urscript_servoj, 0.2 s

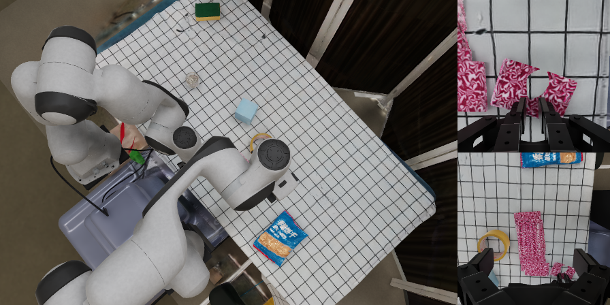R joints 0 -41 -1 -153 1 113 46, 335 -250 317, 2 2 -100, -100 2 -2, 85. L joints -26 10 -17 -161 20 170 -15, 240 -19 22, 0 0 -100, -100 5 0, 15. Camera 147 -318 1345, 16 17 -97, 75 -66 0
servoj([0.0078, -0.7182, -0.0164, -2.6741, 0.0095, 1.9794, 0.7970]) # right
rq_move(0) # right
servoj([-0.4597, 0.1775, -0.2969, -2.8142, 0.3508, 2.9755, -0.2611]) # left
rq_move(210) # left

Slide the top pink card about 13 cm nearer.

servoj([-0.4847, 0.1825, -0.2791, -2.8264, 0.3739, 2.9915, -0.2930]) # left
